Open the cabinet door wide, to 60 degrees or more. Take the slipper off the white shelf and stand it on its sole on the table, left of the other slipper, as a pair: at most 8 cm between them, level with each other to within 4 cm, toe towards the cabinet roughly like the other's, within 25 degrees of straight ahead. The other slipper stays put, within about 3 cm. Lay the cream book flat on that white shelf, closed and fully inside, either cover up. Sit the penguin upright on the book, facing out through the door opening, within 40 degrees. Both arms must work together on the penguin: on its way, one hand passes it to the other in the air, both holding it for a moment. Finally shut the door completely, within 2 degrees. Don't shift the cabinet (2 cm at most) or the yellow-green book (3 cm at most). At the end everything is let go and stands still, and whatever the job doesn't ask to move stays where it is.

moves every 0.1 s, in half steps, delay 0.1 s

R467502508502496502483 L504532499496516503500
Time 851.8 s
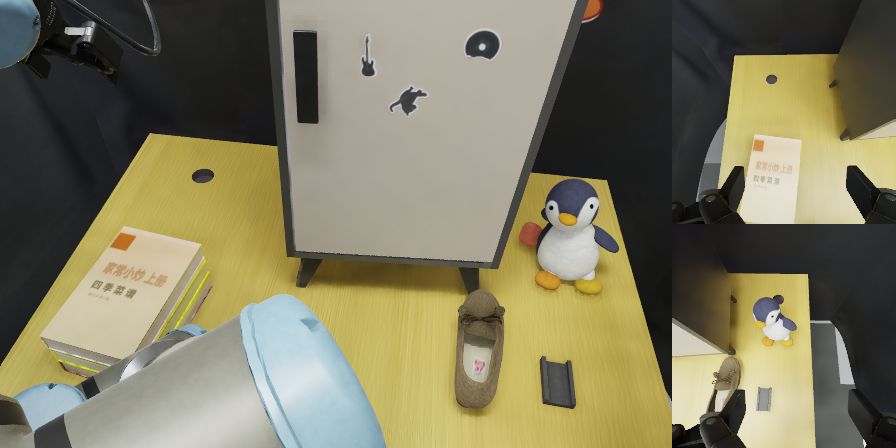C546 R622599382509589545599498486088 L419598412507587548599501484087

R434502519502492502483 L508564498493530507500
R384504533505488503469 L515612495490552512500
R361504537505486505484 L517636495489564514500
R341506541507484505486 L519654492487576515500
R341504539507484505500 L519656492487576515500
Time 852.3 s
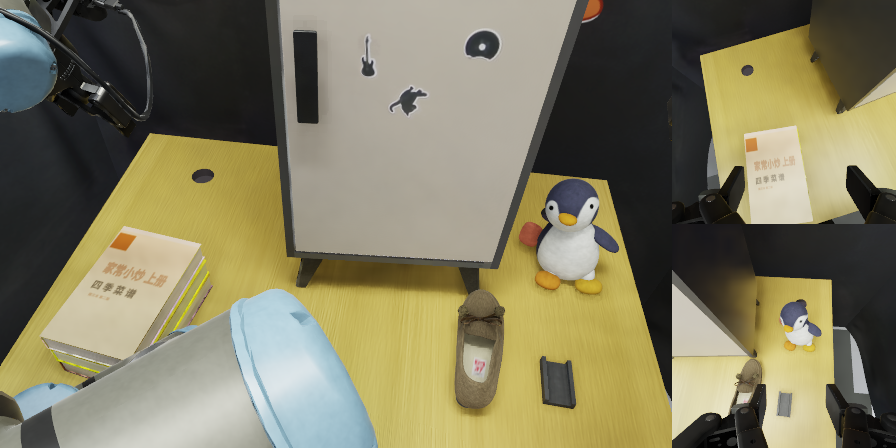C546 R598600389502587549600501495055 L423622411516591537584506447087

R339506540509486502500 L518656488489578514500
R338506538509486502500 L517656484488576512500
R338508536509488502500 L517656482490578510500
R337508534508488500500 L517656480490578510500
R337504530510490500500 L514656479492580510500
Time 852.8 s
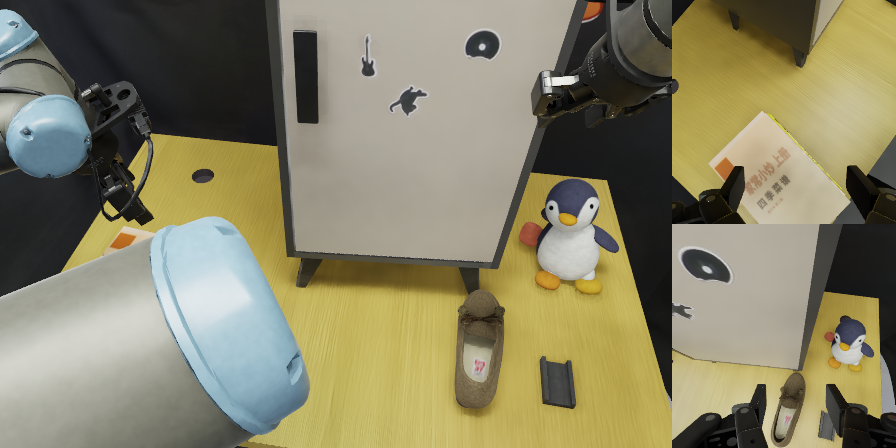C546 R561602397495584554600503505055 L426657408523596516537507407087

R336504528512490500500 L514656477490580510500
R336504526513492502500 L514646477491576508500
R336506526515492501500 L514636477493572505500
R336506524514494499500 L509604482494554503500
R336506524516494499500 L507580484494542503500
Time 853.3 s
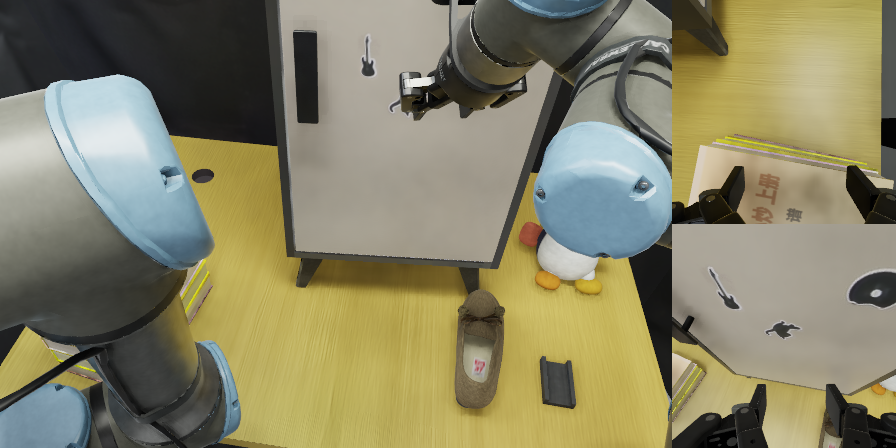C546 R524603403491578562599501513055 L429689403521598497480501402087

R343504520514494499500 L502540491498520502500
R353506518515494501500 L503518495500510500500
R387504514511496502500
R414504511508498500500
R458500506
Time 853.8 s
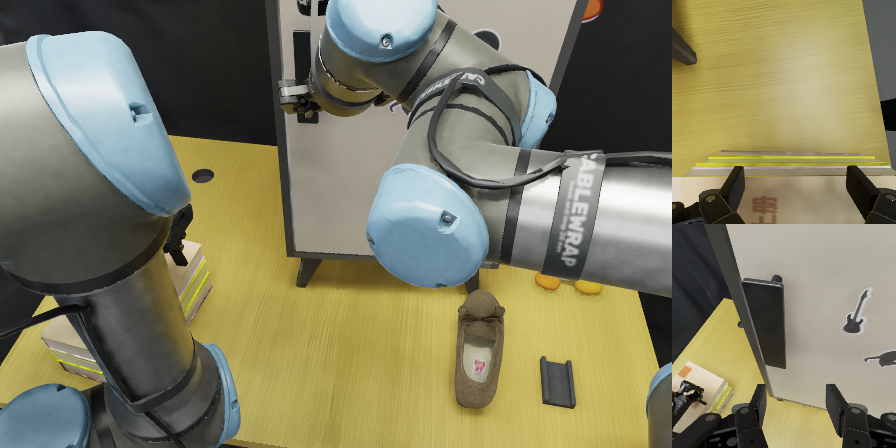C546 R494604407489571569599500516055 L430694402520598494471500404087

R480500502
hold
hold
R494498522 L502508500
R490496541 L504516499
R489494559 L506526499
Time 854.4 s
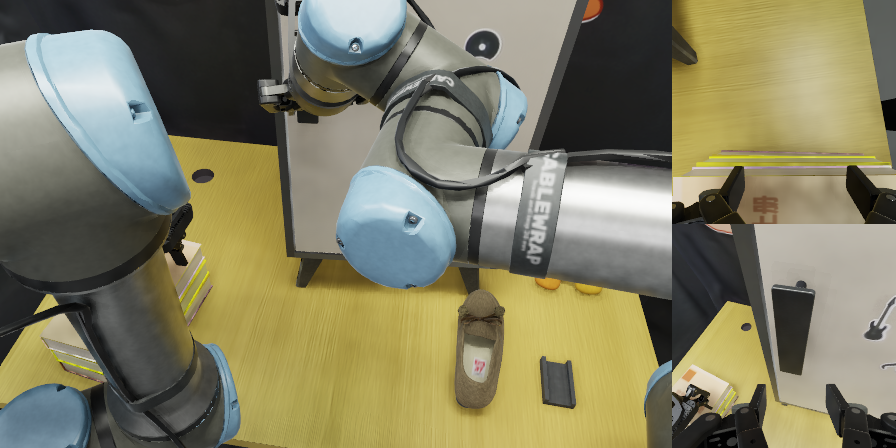C546 R491604410489571570599500516055 L430695402520598494471501404087

R489494559 L508528498
R488494555500502500495 L509530496
R490496551500502500495 L509528496
R494496530500502500484 L509528496
R498498513500500500489 L507528497
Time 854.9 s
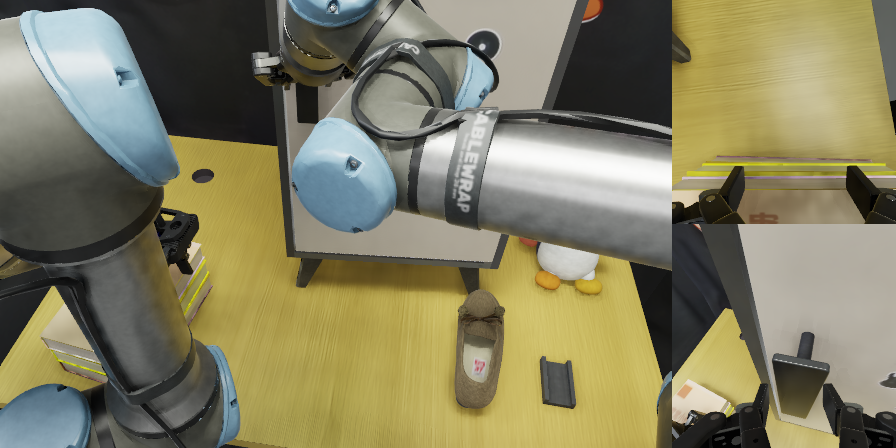C546 R489603422489571570599500515049 L431701402520598494471501404087

R500500498500500500485 L507530497
R500500498500500500495 L507530497
R500500498500500500491 L507528497
L507526497
R502498498500500500466 L506524497
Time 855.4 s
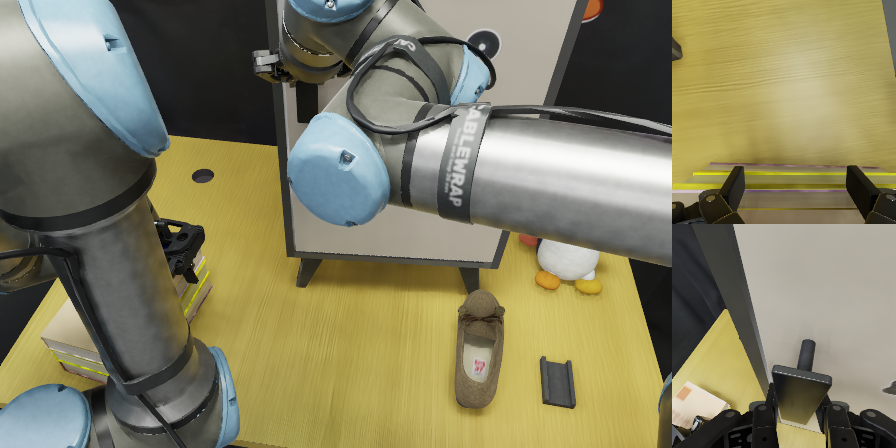C546 R489603421489571570599500515031 L432707401520598494471501404087

R502500498500500500469 L506520497
R502500500500500500469 L504512497
R502500500500500500469 L504506497
R502498502 L504502497
L504502497
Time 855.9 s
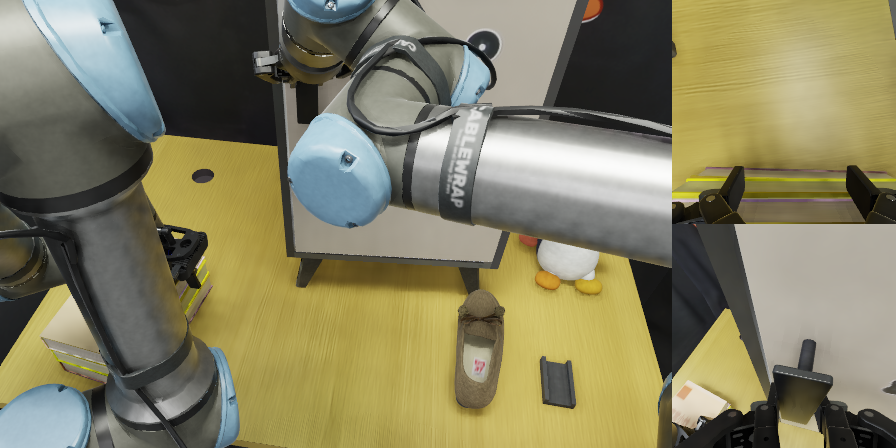C546 R489603421489571569599500516031 L433710401520598494471501404087

L502500498
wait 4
R502500469500488500490 L483500505
R502500438500476500490 L463500511
R510500402500462500490 L448500516
R514498393500458500490 L446500517
R525500385500454502490 L444500517
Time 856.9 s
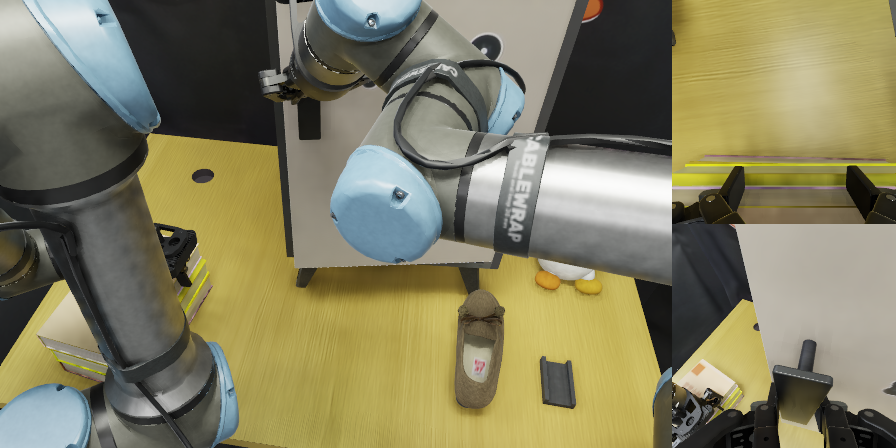C546 R490603406476571566594500535031 L426710403521598494471500404087

R529498388502456502490 L444500517
R538498391500456502490 L448500516
R544498394500456500490 L452500515
R551498396500454500490 L473466509
R558498399502456500490 L491434504
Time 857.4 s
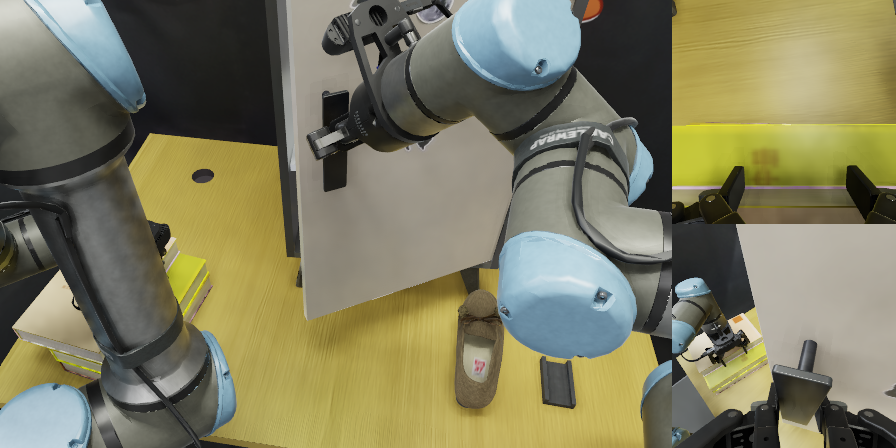C546 R499603382454571553576500565031 L416709406521598494471500404087

R565498404500456500490 L541398502505488505483
R569498405500456500490 L578390505507478507483
R577498412500454502490 L613386505514470508480
R579498415500456502490 L619390503515468505495
R587498422498456502490 L625392502517468505500
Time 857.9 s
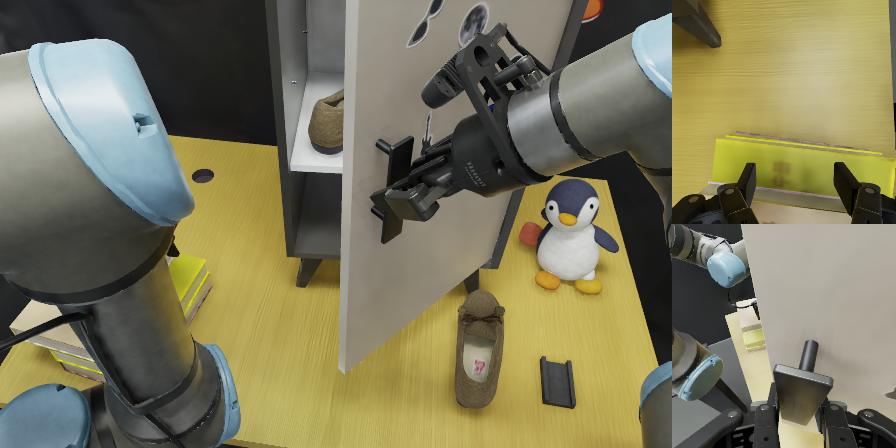C546 R516603361438571535549500587031 L433685407517599504487506401067

R590498428500458500490 L624392500517468503500
R597498434500456500490 L622388499519468502500
R599498442500458500490 L620386497518468500500
R600498450498458500490 L621384495520468498500
R598498459498460500490 L619384493520468496500
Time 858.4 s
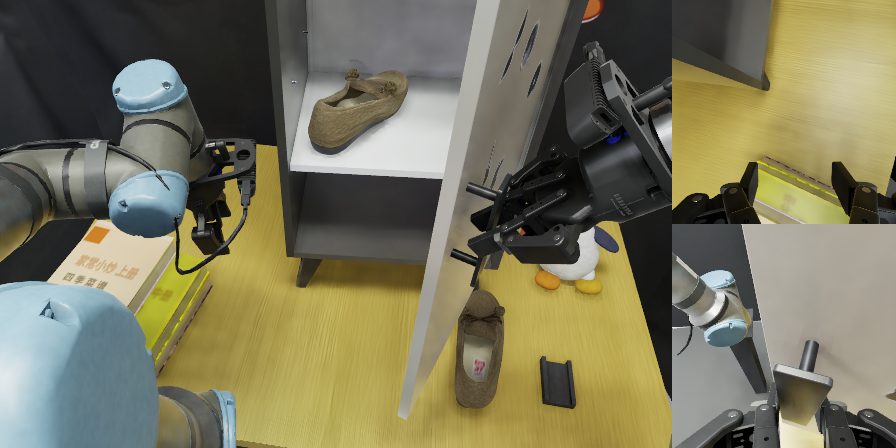C546 R538603347431571513518500598031 L461660406513597521512520403067

R584498469500466502490 L620384491521468494500
R567498477500474502490 L619384491523468493500
R536498487500486502490 L618384487523468491500
R513498493498494500490 L618384487525468491500
R498498498498498500519 L611388486522470490500
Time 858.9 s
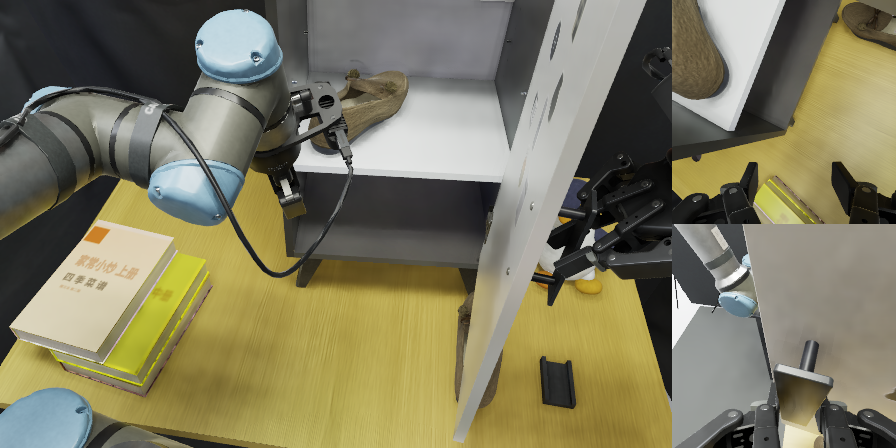C546 R551603342429571501500499600031 L488633403510591541537535414067

R498498498498498500519 L608394487522472490500
R520498500500500500527 L580418491517480491500
R545500501500500500519 L562440492513484493500
R557500501500500500513 L528472497506492497500
R551498500500500500506 L514488499
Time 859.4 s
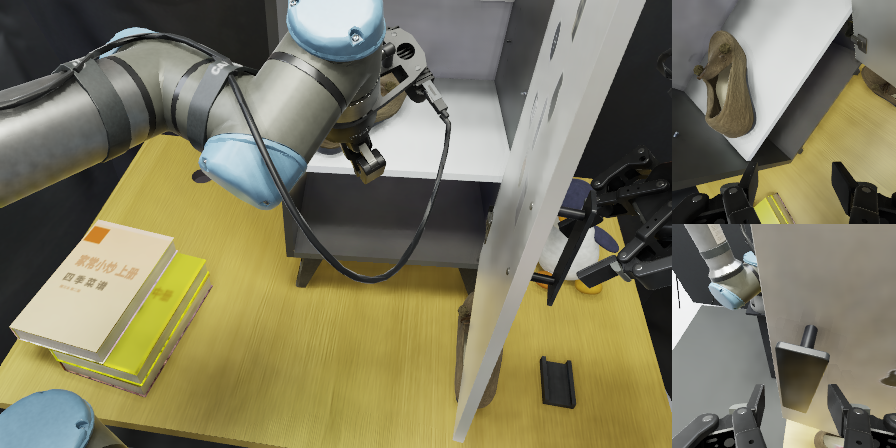C546 R557603342429571500500500600058 L505616401508584554552542426067

R529498501500500500505
R511500502
hold
hold
hold
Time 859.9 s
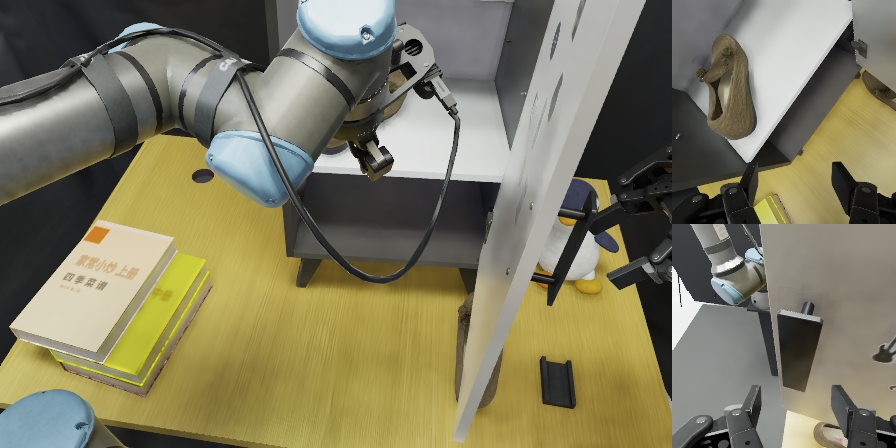C546 R561603342429571500500500600064 L505616401508584553552542426067

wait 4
L499502529498494498480
L499506557495488497480
L498512604491480496467
L496514625489476494483
L489516645486472492487
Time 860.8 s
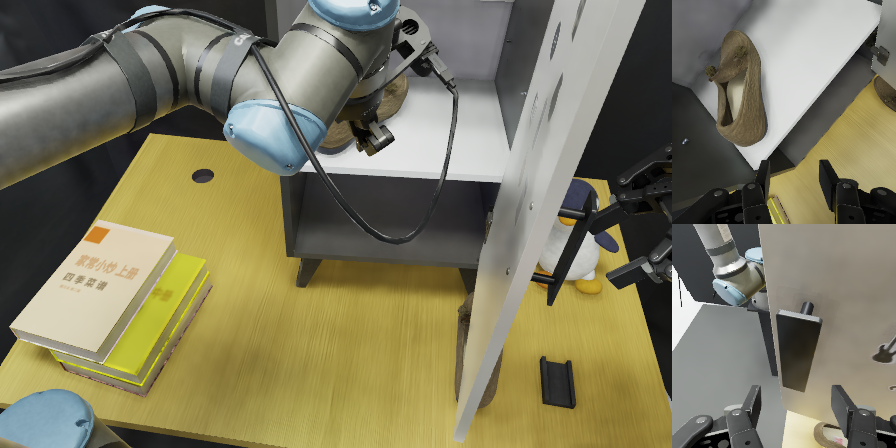C546 R561603342429571500500500600064 L505618417504586550561538430034

L483518644486472491500
L475518633488474490500
L470516620488476490500
L472512589492482491500
L477508568493486493500
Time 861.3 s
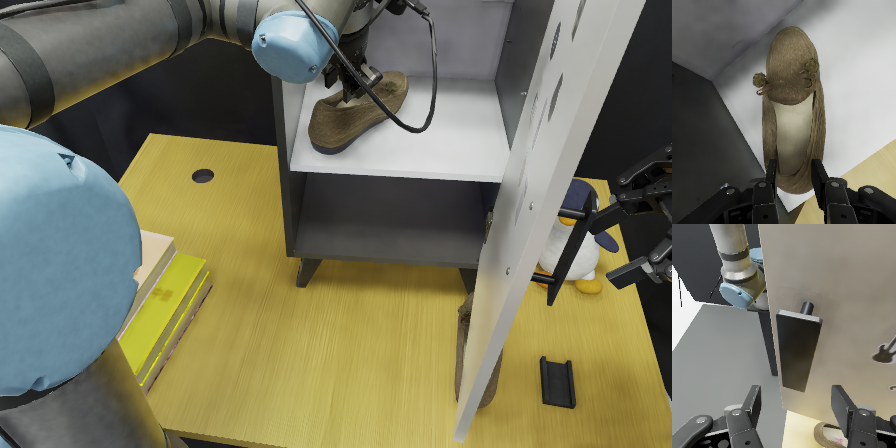C546 R561603342429571500500500600064 L500621446502591542576526441033

L488506531497494496500
L494502513
hold
hold
hold
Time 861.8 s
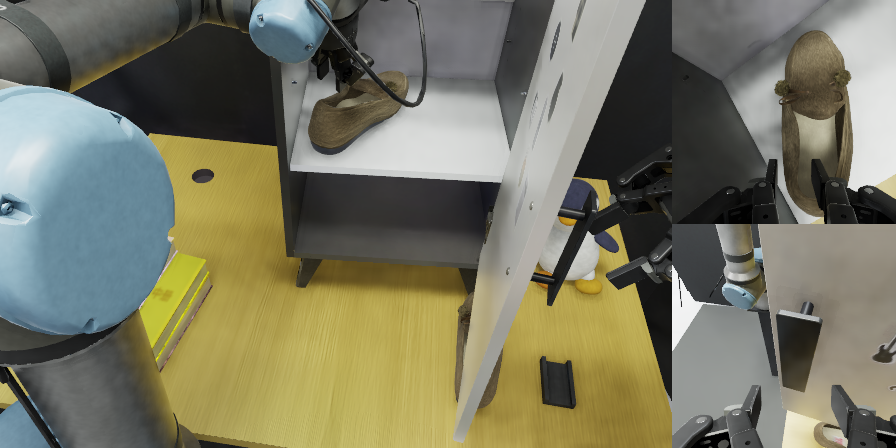C546 R561603342429571500500500600064 L498622450502591541578524442033

L500524510
L500546520
L501560526
L500554522500498500500
L500548520
L500544518
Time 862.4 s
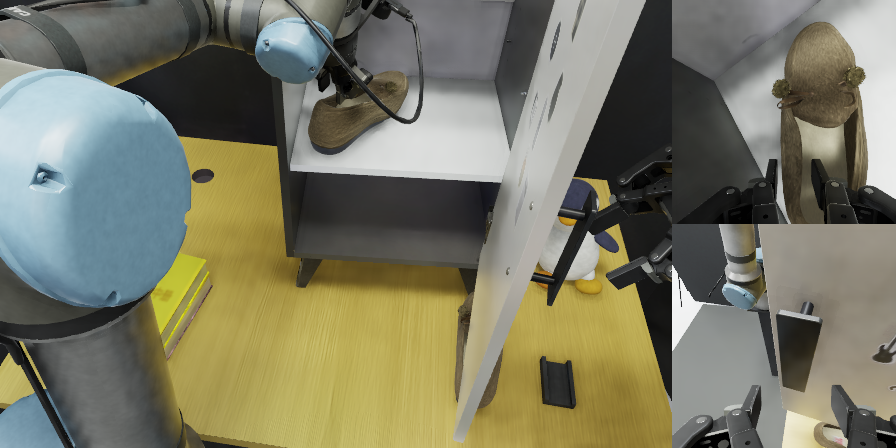C546 R561603342429571500500500600064 L498632454502591542578524443033

L498528513
L499514504
L498504500498500500466
L500504500498500500466
L500502502500500500467
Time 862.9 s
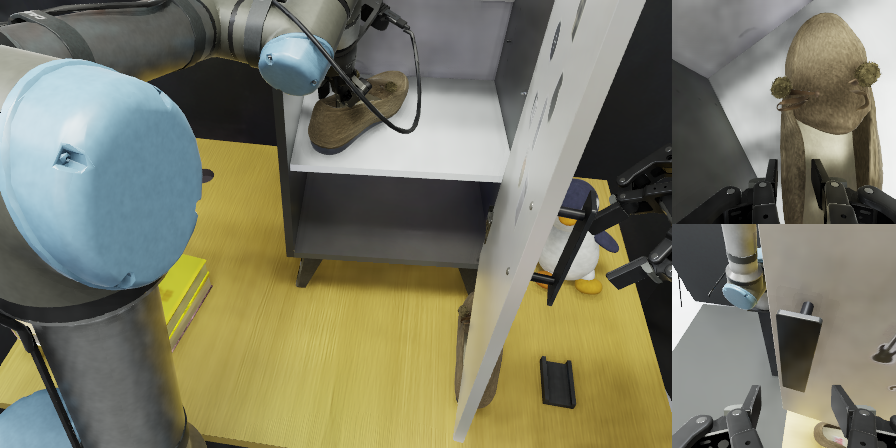C546 R561603342429571500500500600064 L498635456502591541578524443021

L500502502500500500478
L500502500500500500478
L500502500498500500478
hold
R519520523500506498500 L500478492
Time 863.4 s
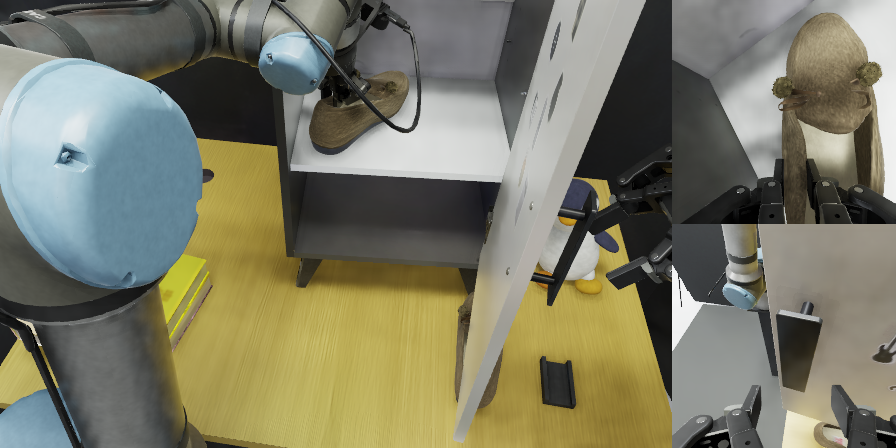C546 R561603342429571500500500600064 L498635456502591541578524443021

R535542546499512494500 L503452483
R560572580498520490506 L513448430504504497490
R571588594496522489506 L524460383507508497490
R584598606496524489506 L531482345507512495490
R586600606496522489500 L531486345507514495490
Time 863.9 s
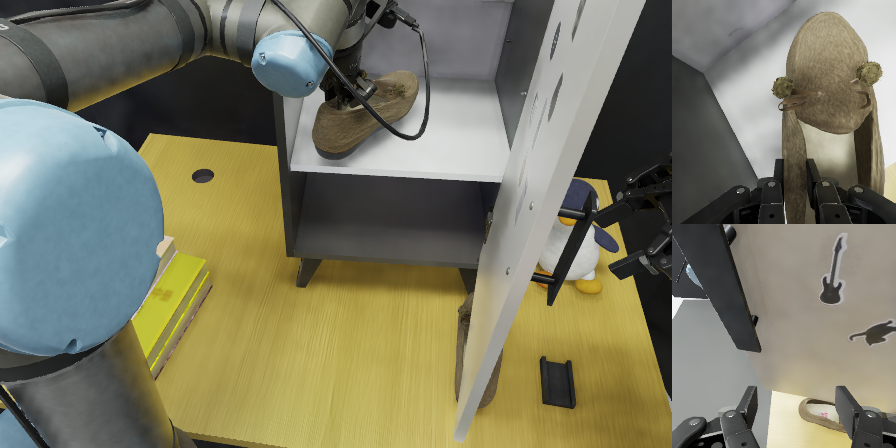C546 R574618359435575508514502599070 L502628438505590543576524440021

R588598607496520489500 L531502345507514493490
R588598605496520491500 L531510345507514493490
R590598605496520491500 L529534354505510493490
R591598602497520493500 L527550358503506495490
R591598602495518493500 L527582375500498498490
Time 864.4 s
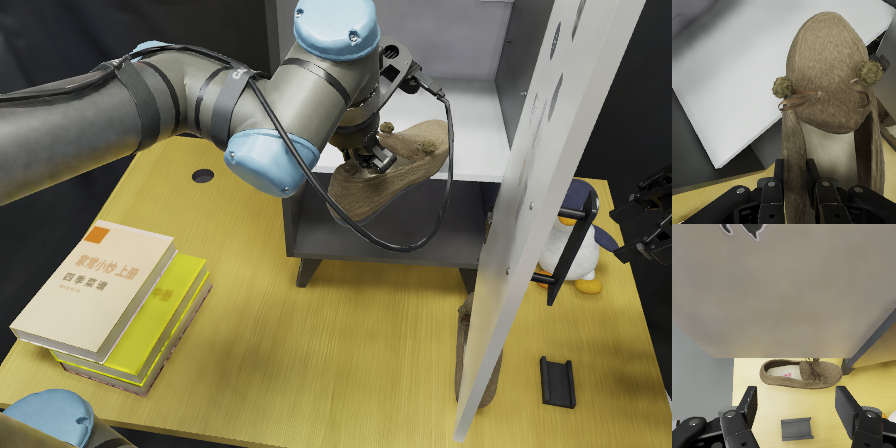C546 R594641383443581515529503596070 L508633404513588545572523434021

R593596602497518494500 L527600387496494501490
R593596602499516494500 L524624412494488503490
R595598600499516494500 L523636428494484503490
R593598600499516496500 L519648451495480505490
R592598598499518496500 L519652464493480507490
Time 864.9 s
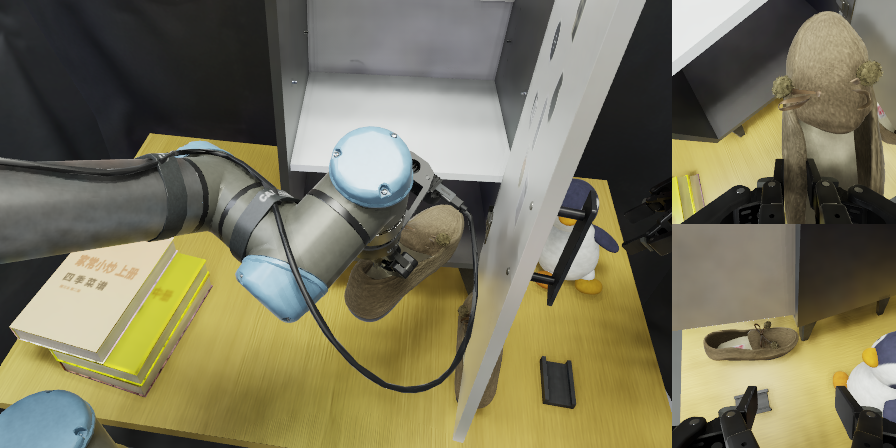C546 R615663406448583521542503591070 L514661384507590543577522441021

R594598598501518496500 L519654480493478507490
R594598598501518494500 L518656486495476507490
R590594595501516496500 L517654503499472504490
R585590589501516496500 L517652513501470504490
R566570569502512498500 L516628521502472500490
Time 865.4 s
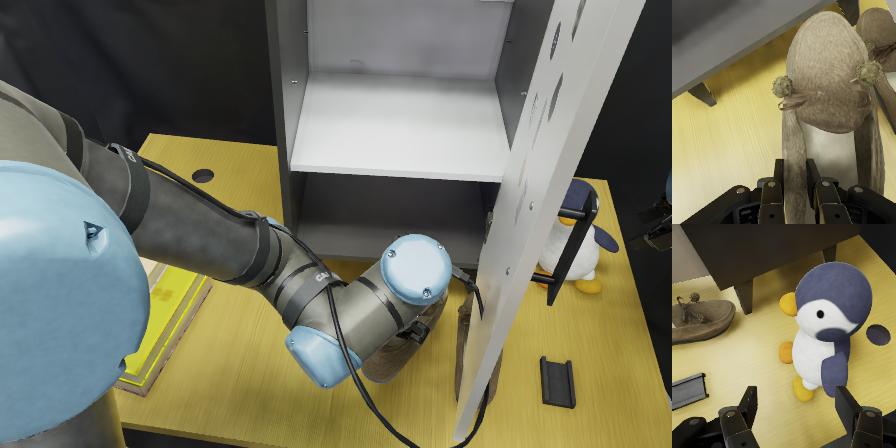C546 R635685428454584528554501584070 L518697382495592540587524456021

R551552551502510498500 L515604524502474500490
R525524526 L510572520502484498490
R511510512 L508556521502492500490
L503542518
L503542518
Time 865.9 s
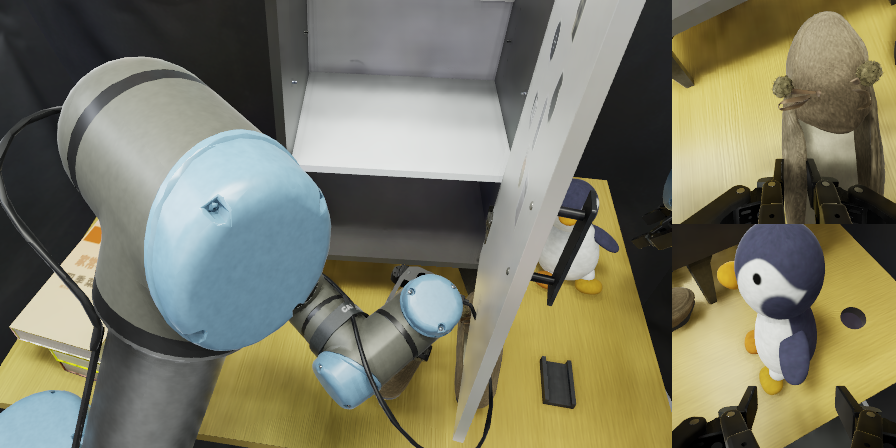C546 R642692434456585530557500582070 L520715386490591540591524467021

L502524512
L503510507
L503498504
L503498504
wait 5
L500498500500500500518
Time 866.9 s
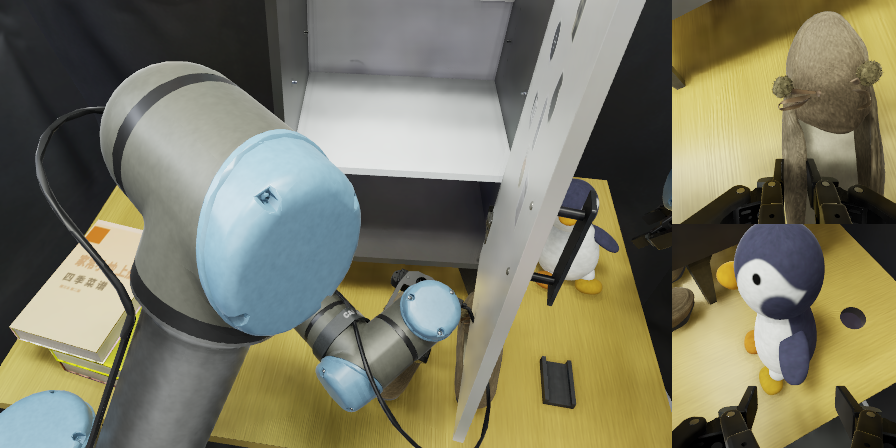C546 R642692434456585530557500582070 L520718388490591540591524467021

L500498500500500500518
L502470487500500500518
L505440475500500500511
L466428482489500496517
L422438499478500494517
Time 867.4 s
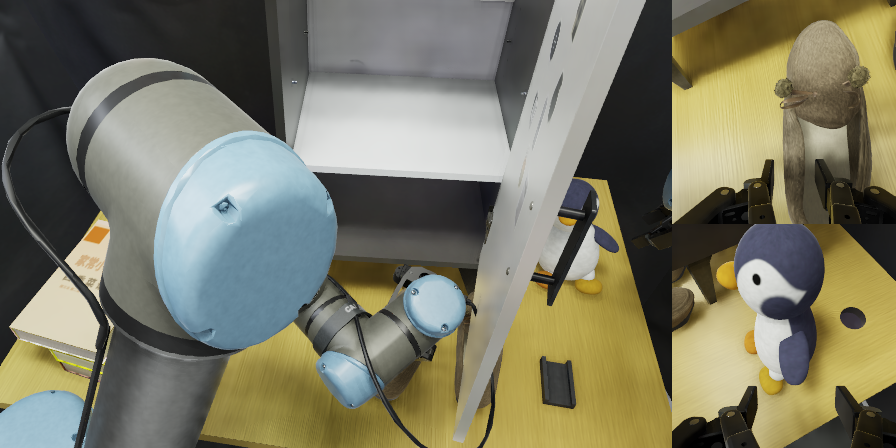C546 R642692434456585530557500582070 L520710385491592539591523467039

L372454523469502490537
L359464531467502490524
L348474538467504488521
L350474537469502488507
L351474539471504485500
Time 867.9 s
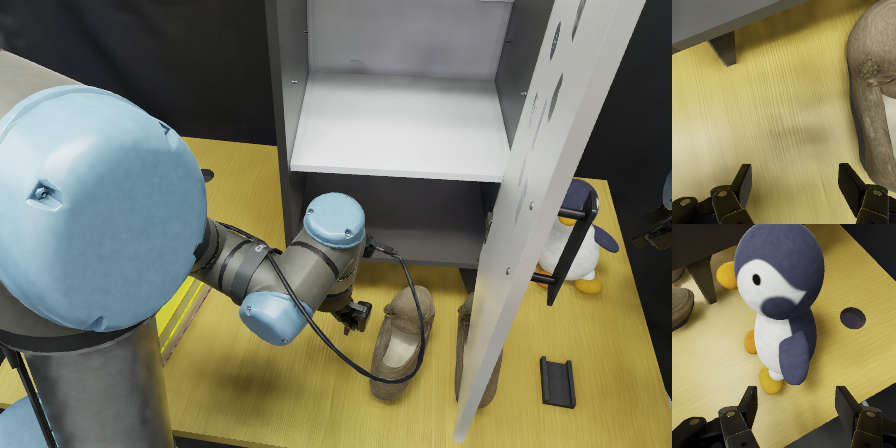C546 R642692434456585530557500582070 L488701392499599515592506461076

L352476543473502485500
L352476545473504485500
L352476545474504483500
L355470549476504480500
L355470551475502478500
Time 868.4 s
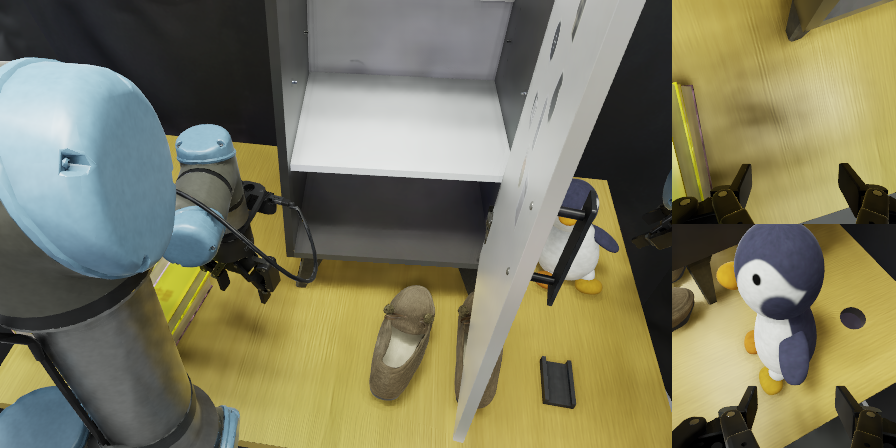C546 R642692434456585531557500582070 L454696402513599493590486459077

L357468550475502476500
L357470550476504472500
L357470548478504470500
L354470547478504470500
L354476545477506466500
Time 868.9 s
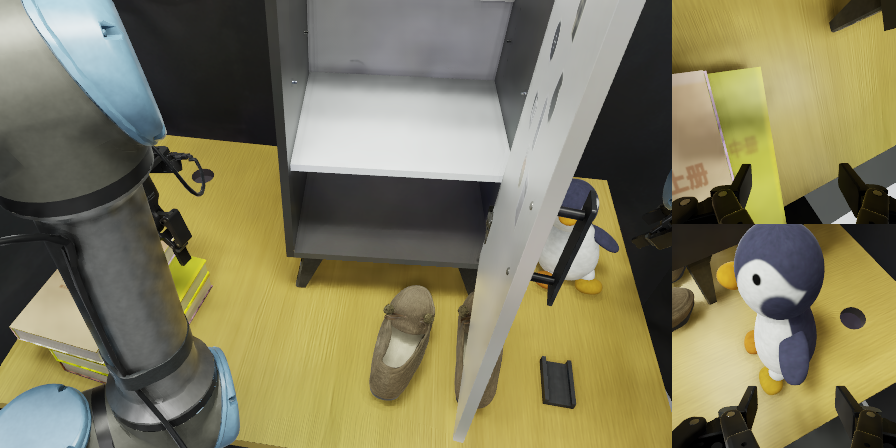C546 R642692434456585531557500582070 L421688414533591475583460462077

L352480545477506464500
L354494547476506460500
L354500547476506458500
L360524546474508450500
L364538545473510444500
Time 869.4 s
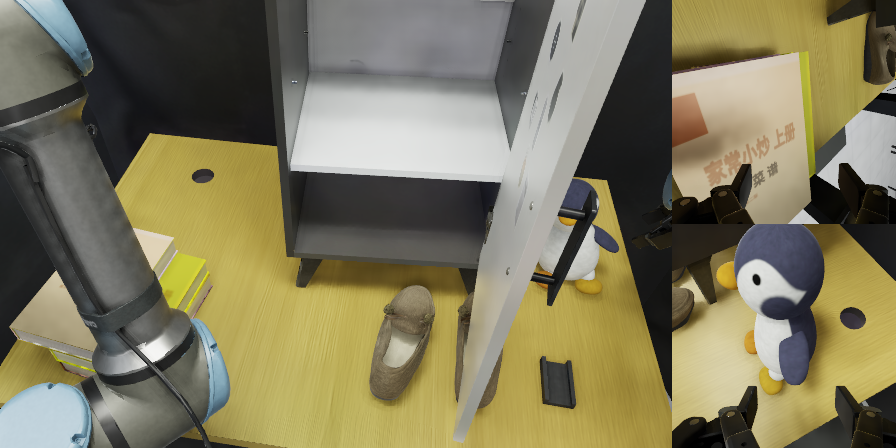C546 R642692434456585531557500582070 L388687425557570457563429469077

L387562538472510438500
L405570533474508438500
L437566520478506449500
L454552513484504460500
L478526504492502479500
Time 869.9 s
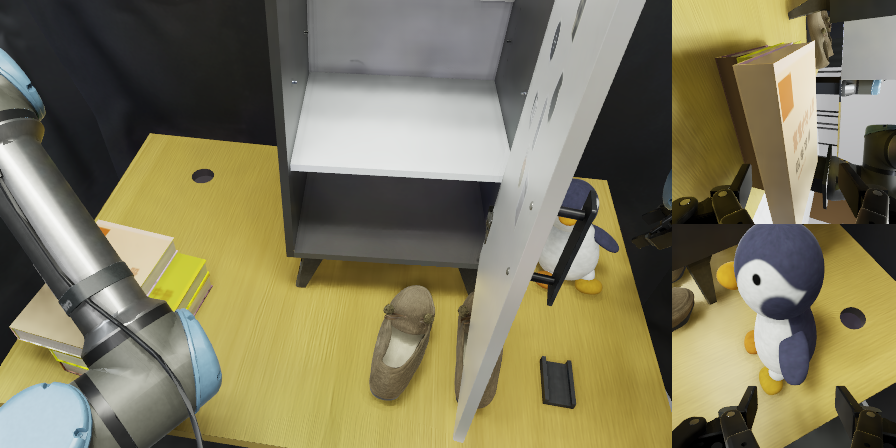C546 R642692434456585531557500582070 L368700432576531443526405482077

L490512502496500491500
hold
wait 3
L516514489489500486500
L532528477479500474500
L546536467475502466500
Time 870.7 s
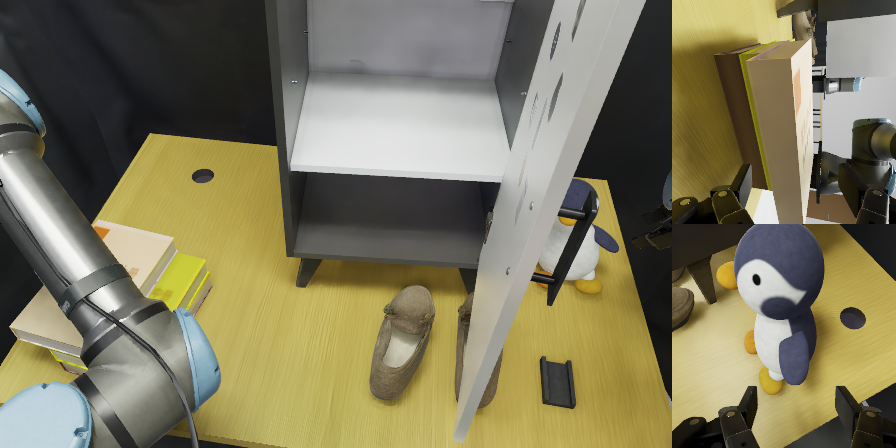C546 R642692434456585531557500582070 L369704430579518441514402489077

L550532464477502468500
L552518461486502480500
L552510461492500489500
L548500464
L545498469
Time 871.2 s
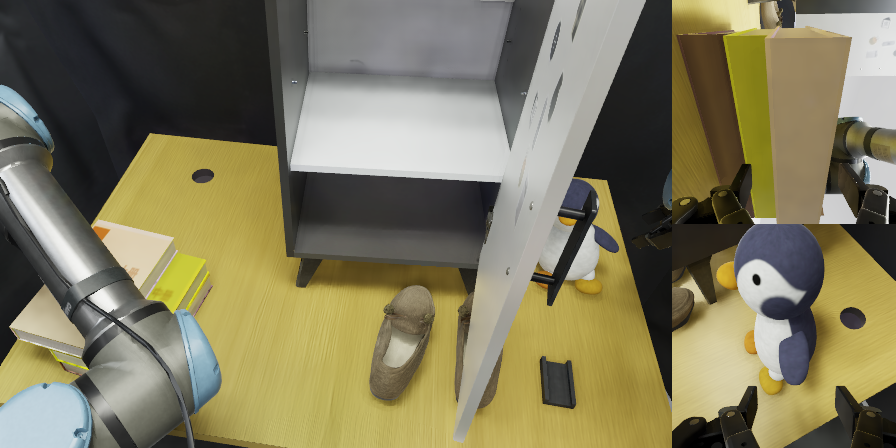C546 R642692434456585531557500582070 L380708422580499440500400500077

L529496480500500500460
L513498491500500500460
L500498500500500500460
L500498500500500500460
L500498500500500502460
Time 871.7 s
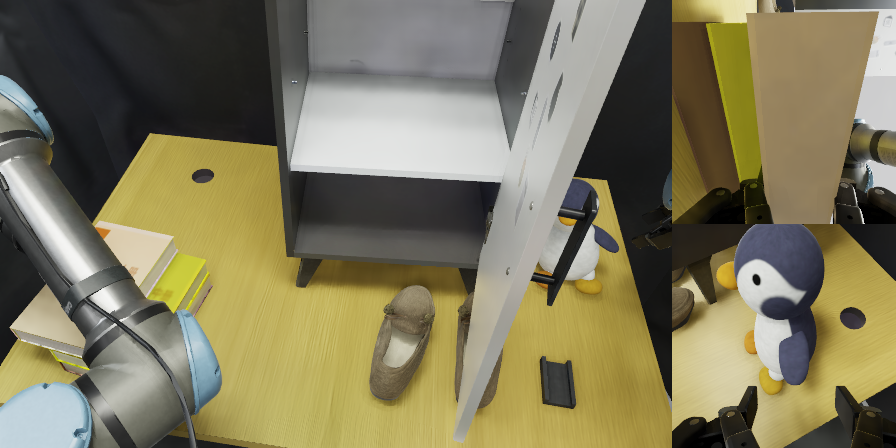C546 R642692434456585531557500582070 L384708419580499440499400500044

L500498500500500502460
L500498500500500500460
hold
hold
hold
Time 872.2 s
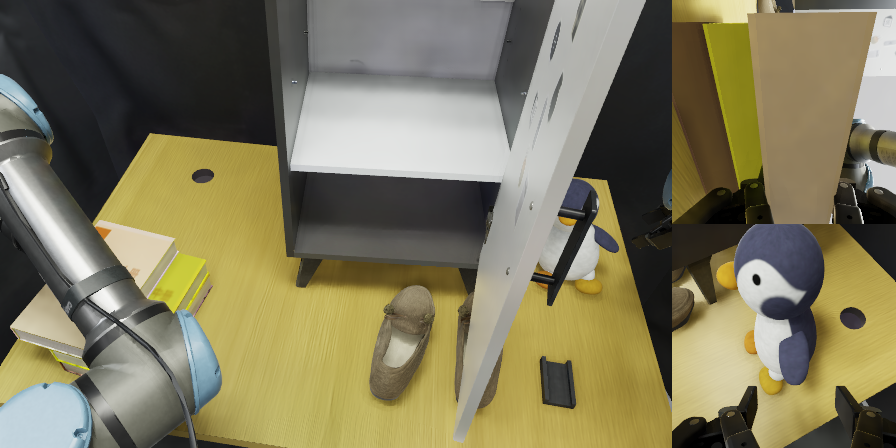C546 R642692434456585531557500582070 L384707419580499440500400500043

hold
R488520511500498500500 L508476498500496502490
R474540521500494500500 L515448495500492502490
R467556527500494500500 L564428482496468511490
R468558525 L604430470493446518490
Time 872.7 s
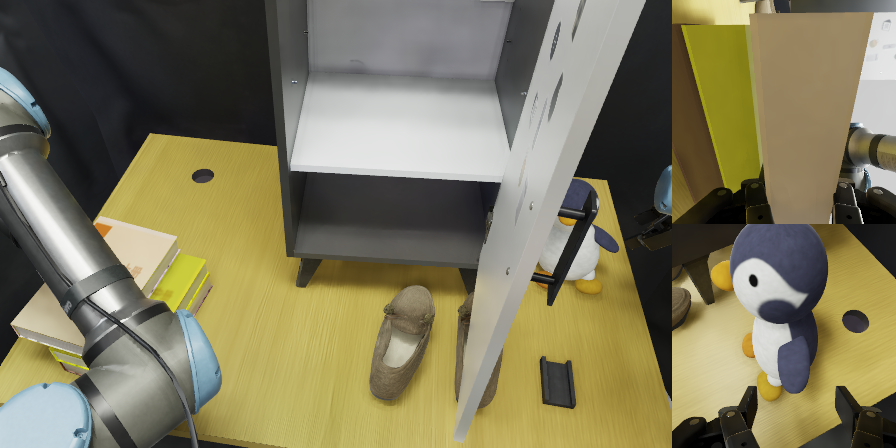C546 R638697437456585530555500583070 L387701418583501445502400500042

R473552519 L637430461493430528490
R474550515498498500500 L635430461496430531490
R480542512 L636426463495432538490
R482542512 L634428466492436540490
R489526506500500500460 L635428472488442543490
